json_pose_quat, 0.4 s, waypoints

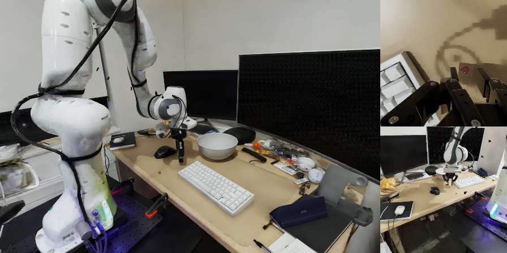R 428 -23 38, 0 -1 -100, 71 71 -1, 31. Camera -217 -560 503, 76 56 -34, 58 -81 -4
{"arm": {"position": [0.428, -0.023, 0.038], "rotation": [0.001, 0.384, 0.923, -0.005], "gripper": 0.031}}

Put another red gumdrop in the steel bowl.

{"arm": {"position": [0.431, -0.024, 0.013], "rotation": [0.001, 0.380, 0.925, -0.002]}}
